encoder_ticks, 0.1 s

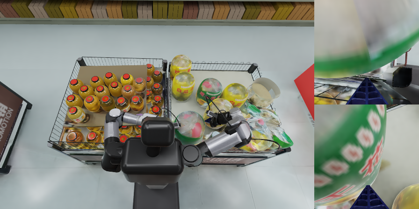R joints 77 -129 -34 -74 -3 -56 -32, 354 -418 250, 23 57 -79, 93 -37 1, 0. L joints -76 30 -73 -118 56 61 65, 245 -149 247, 7 -58 -81, -99 -14 1, 0. Camera -184 -25 1480, 49 1 -87, 2 -100 0
2921,578,1664,1202,2012,1412,1684,0,1185,2390,1220,708,2686,2747,2786,0

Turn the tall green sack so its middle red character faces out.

2924,564,1660,1207,2006,1415,1692,0,1184,2382,1215,702,2671,2761,2768,0
